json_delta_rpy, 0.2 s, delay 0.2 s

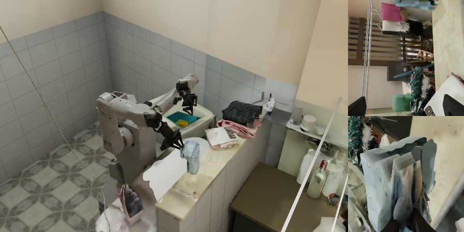R 630 -317 522, 66 21 -72, -71 -13 -69, 13. L 501 13 535, 77 -60 -22, -27 1 -96, 75. Base. Camera 1288 -1368 1572, -46 68 -56, 83 56 0

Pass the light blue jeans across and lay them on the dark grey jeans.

{"right": {"position": {"x": -7.5, "y": 31.5, "z": 7.1}, "rotation": {"roll": -0.2, "pitch": -0.4, "yaw": 2.9}, "grip": 0.00}, "left": {"position": {"x": 6.3, "y": -23.3, "z": 1.7}, "rotation": {"roll": 0.4, "pitch": -3.0, "yaw": 0.8}, "grip": 0.85}}
